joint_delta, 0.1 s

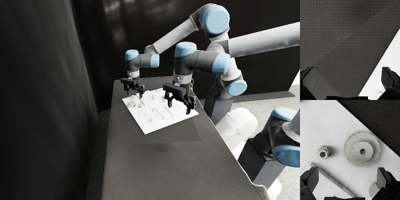R joints -190 -62 97 -125 -90 -69, 635 -228 74, 0 0 -100, 85 -52 0, 76. L joints -213 -92 113 -111 -90 -78, 449 119 207, 0 0 -100, 71 -70 0, 85. Camera 672 709 696, -12 -81 -57, -99 15 -1

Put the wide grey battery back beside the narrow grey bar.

R473411627462499307501 L500500500500500500501
